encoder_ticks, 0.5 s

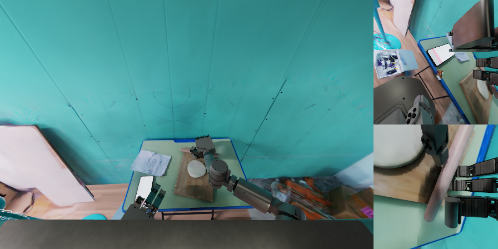R joints -79 111 -143 64 93 50 75, 554 -92 32, 8 1 -100, -92 39 -7, 24, tips -60 -74 130, -65 -107 130, -37 -115 122, -5 -90 64. L joints -19 -104 -73 110 -137 -52 12, 202 147 84, 22 0 -98, 98 0 22, 128, tips -61 47 147, -93 190 127, -73 218 120, -11 105 32. Torso joints 24. Base. Camera 55 -2 704, 75 0 -66, 0 -100 0
1149,3305,424,2773,3111,2612,2900,24,-60,-74,130,-65,-107,130,-37,-115,122,-5,-90,64,1834,861,1215,3302,488,1461,2179,128,-61,47,147,-93,190,127,-73,218,120,-11,105,32,24,0,0,2048

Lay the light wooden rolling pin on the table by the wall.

1288,3208,506,2689,3152,2356,3001,0,-60,-74,131,-65,-107,130,-38,-115,122,-5,-90,64,1834,861,1215,3302,488,1461,2179,128,-62,47,147,-94,191,126,-73,218,120,-11,105,32,24,0,0,2048
